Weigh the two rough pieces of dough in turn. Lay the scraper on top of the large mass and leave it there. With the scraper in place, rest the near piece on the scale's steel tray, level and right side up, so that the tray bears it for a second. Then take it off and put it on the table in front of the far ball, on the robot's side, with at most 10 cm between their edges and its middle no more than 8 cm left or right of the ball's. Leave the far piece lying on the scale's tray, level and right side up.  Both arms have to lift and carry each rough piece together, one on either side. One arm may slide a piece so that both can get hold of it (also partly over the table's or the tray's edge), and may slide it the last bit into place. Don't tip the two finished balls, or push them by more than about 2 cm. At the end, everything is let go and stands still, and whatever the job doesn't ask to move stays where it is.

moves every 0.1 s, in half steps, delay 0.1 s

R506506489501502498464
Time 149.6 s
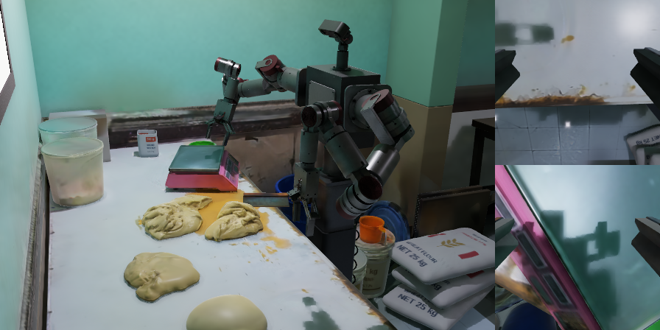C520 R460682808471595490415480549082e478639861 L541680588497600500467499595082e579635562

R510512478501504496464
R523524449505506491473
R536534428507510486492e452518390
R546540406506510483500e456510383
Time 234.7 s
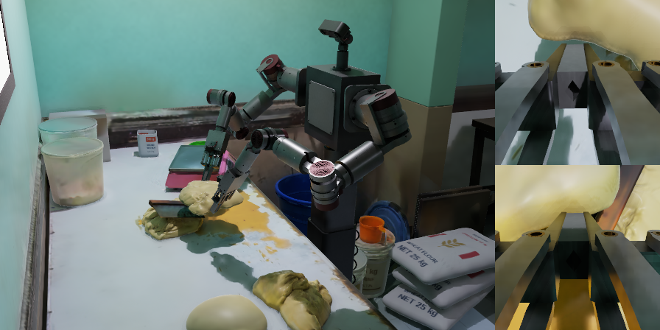C520 R456691725473583452413500548000e489663810 L469693659457584533563502578000e551631585

R496488586 L494478607504514501500
R496488586 L494478607503512503500
R496488584 L495478605505510504500
R497488587 L496478607507508505500
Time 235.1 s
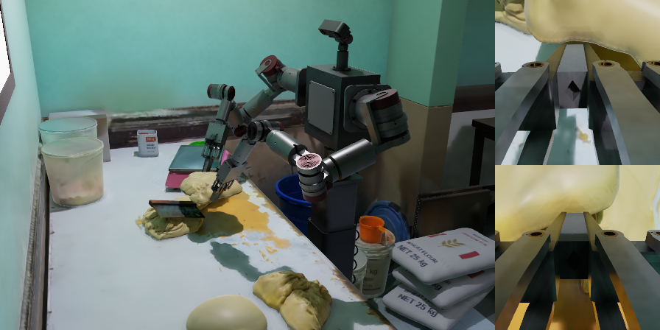C520 R455689743473583451412500548000e489664825 L468691677459584537568502573000e545630597

R497488587 L497480606508506507500
R497488587 L497480606509504510500
R497488587 L499480604511504511500
R497490587 L501482605511504511500
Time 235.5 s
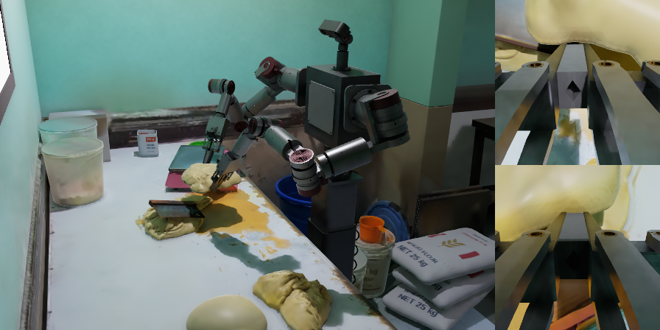C520 R454686762473583451412500548000e491662841 L466688696455579541569502572000e541631608

R498490585 L500484603512502509500
R498490585 L500482603512504509500
R499496587 L500488607513506511500
R500500585 L502492603513508511500
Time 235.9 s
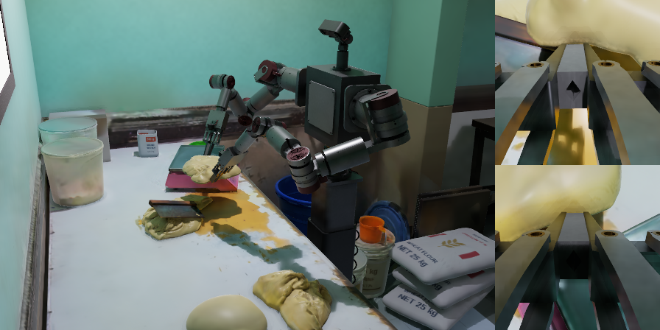C520 R452684780473583451412500548000e499659858 L464686715450573546569502572000e541633619

R504508587 L501500605513510511500
R503514584500502496500e569478567 L500502603513510511500
R504516585e569480556 L504504604515510510500
R504514585 L504504604515512510500
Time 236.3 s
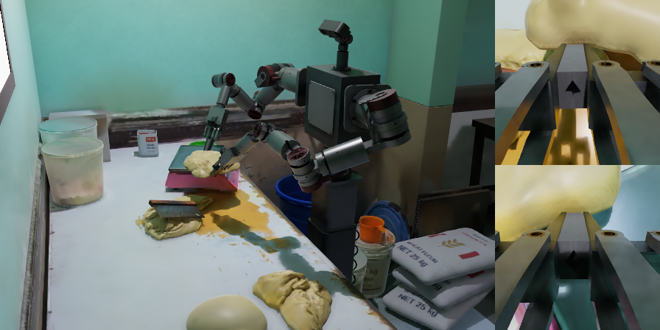C520 R451685799473583451413500549000e511655871 L463689733448565555573502568000e542636630

R505514583 L504506602514512509500e509498557
R505516583 L504506604514512509500e510492564
R504518570 L503506589514510509500
R505520555 L505510577512508507500
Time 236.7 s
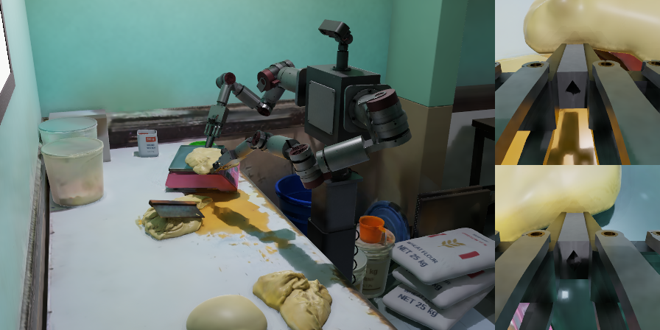C520 R451689816473583451413500549000e522653876 L462692751447557563577501563000e545637641

R504526529 L508518552507506505500
R505530510 L507520533505504504500
R504528501 L503520516
R504524500 L504520508
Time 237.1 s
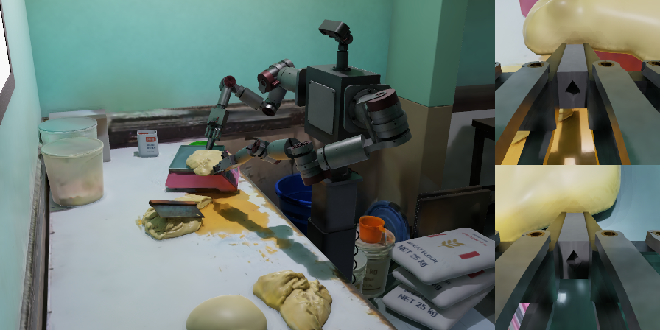C520 R451695822473583451413501549000e527654876 L461698756447554566578501562000e547636647

R503516503 L505514498
R501510509 L505512491
R498504516 L506508485
R497502520 L503506480
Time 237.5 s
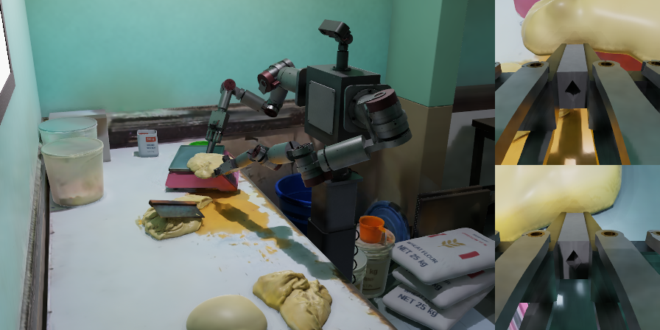C520 R451697823474582449412502548000e529655876 L463700756448552568580501560000e547638646

R496502516 L502502484
R498500512 L500502487
R498500506 L500502494e493494491
Le493492495
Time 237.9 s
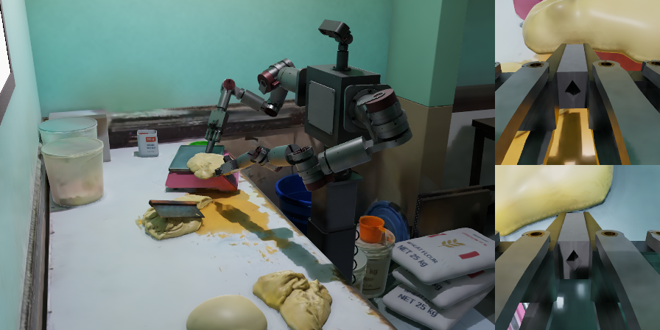C520 R450697825474582449412502548000e529654876 L464700755449552568579499561000e547639643

hold
hold
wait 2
R499490502 L500490496
R500480504 L500482494
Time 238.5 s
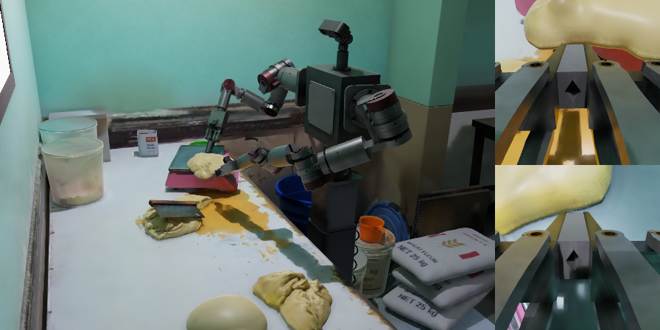C520 R450696825473582449412501548000e529654877 L465699755449552569580500560000e545638641

R505468493 L502468477498498499500
R511458481503500499500 L507456464497496497500
R523454449507498498500 L511452431493490495500
R531454422509498499500 L515452408489486494500
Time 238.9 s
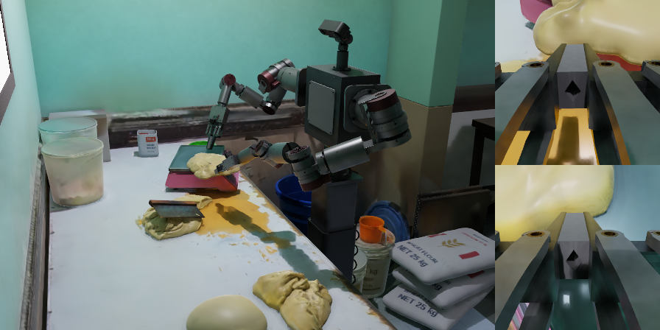C520 R453688820474583451413503549000e523651878 L467691747448555566578499562000e542635631

R529464395509496499500 L521460382486484491500e479464409
R521476382509496499500 L526466369485480488500e484458411
R503482373508496501500 L524466362483478487500
R486486371508496501500 L527466365484480485500
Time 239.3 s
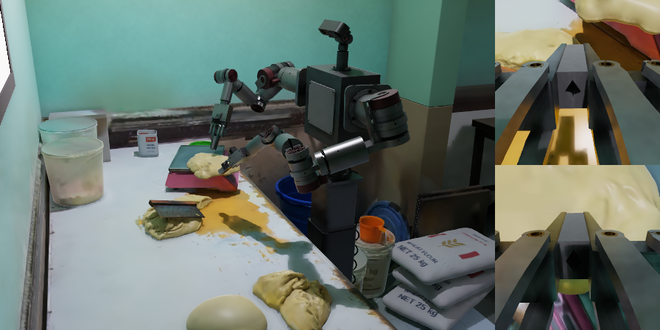C520 R460685796479587456413504550000e505649872 L473684722446566552569500572000e539629614

R491486377509494504500 L523470381488482487500
R503482377507496505500 L520474394489484489500e506478449
R538482386506496502500 L515482427492488493500e506490466
R571488401504496500500 L510490457498492495500
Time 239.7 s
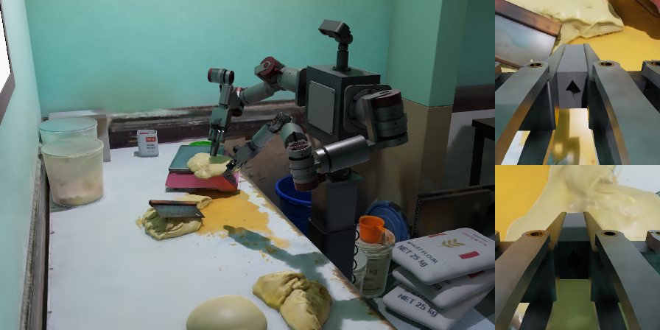C520 R463684774481591462413502549000e481649850 L478678701446574541561500579000e539623604

R583492420504496500500e455498370 L503496480
R587494434504494500500e466488380 L498498493
R560494459504494501500
R541494471
